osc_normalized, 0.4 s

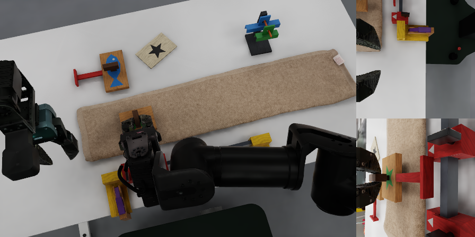R 472 90 68, 71 2 -71, -3 100 0, 14. L 388 271 142, -24 0 -97, -3 100 0, 41. Camera 170 50 856, 33 -8 -94, -23 -97 0

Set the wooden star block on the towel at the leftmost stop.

[-0.026, 0.020, -0.024, 0.000, 0.000, 0.000, 1.00, 0.000, 0.000, 0.000, 0.000, 0.000, 0.000, 0.11]
